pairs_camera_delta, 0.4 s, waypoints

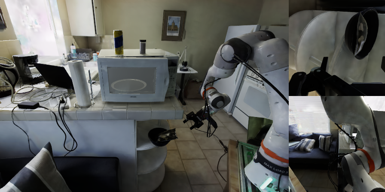R 318 225 1049, -74 63 25, -67 -63 -40, 87. Camera 767, 2 -91 -42

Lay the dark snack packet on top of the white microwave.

position x=-10 y=+9 z=+9 rotation rx=-1.1 ry=-0.3 rz=+4.2
